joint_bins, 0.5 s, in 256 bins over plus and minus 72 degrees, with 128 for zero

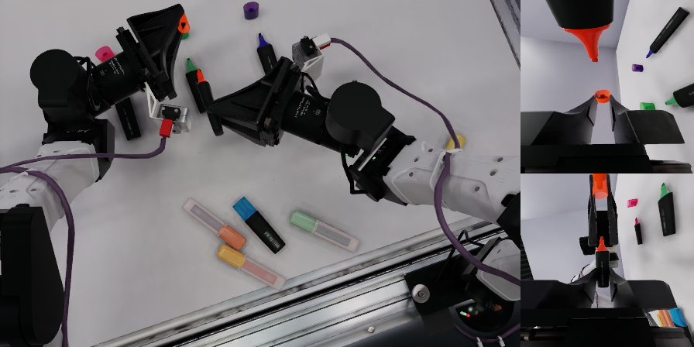R joints 29 101 36 59 -17 94, 351 -7 154, 68 73 -12, -16 -1 -99, 26. L joints -18 131 74 54 60 85, 500 10 132, 21 -98 -3, -14 0 -99, 26. Camera 174 -1 734, 13 -5 -99, -32 -95 0

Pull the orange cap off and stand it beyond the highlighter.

131 125 142 94 134 105 27 131 123 113 151 108 92 25
